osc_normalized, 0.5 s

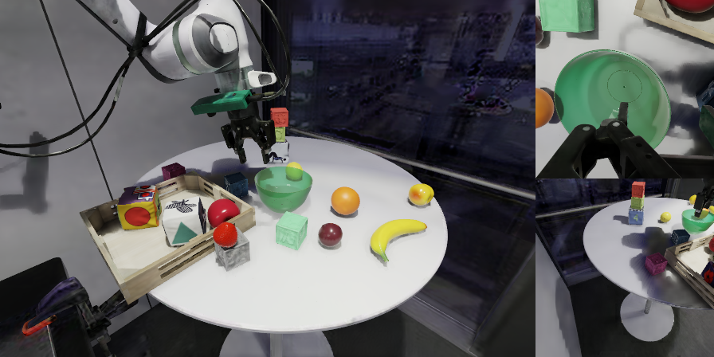R 638 31 131, 8 -19 -98, -31 93 -21, 67. Camera 259 -419 401, 60 64 -48, 72 -69 -1

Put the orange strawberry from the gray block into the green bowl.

[-0.650, -0.482, 0.029, 0.186, 0.068, 0.000, -0.50]
